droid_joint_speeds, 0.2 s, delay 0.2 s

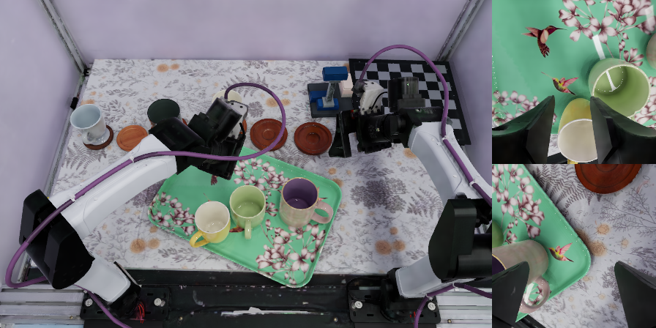R joints 3 86 68 -41 -29 -8, 337 -212 156, 43 50 -75, 41 -85 -33, 89. L joints -43 87 78 -50 -10 -16, 272 82 179, 49 -21 -85, -41 -91 -1, 35. Camera -176 4 948, 51 3 -86, 1 -100 -2

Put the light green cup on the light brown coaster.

[0.00, 0.00, 0.00, 0.00, 0.00, 0.00, 0.00, -0.32, 0.15, 0.12, -0.01, -0.07, -0.23, 0.60]
